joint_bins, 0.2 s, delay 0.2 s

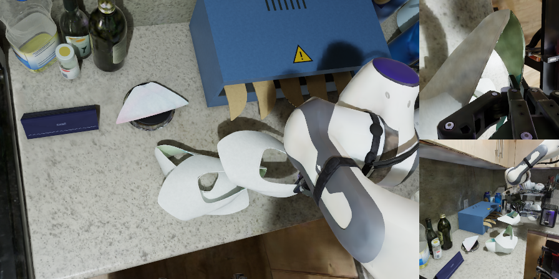R joints -26 3 6 -128 -7 113 -100, 412 -166 209, -32 1 -95, -94 10 32, 5. Camera 301 203 953, 27 -23 -94, -6 -97 22

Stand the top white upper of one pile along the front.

132 121 133 120 139 129 145 0
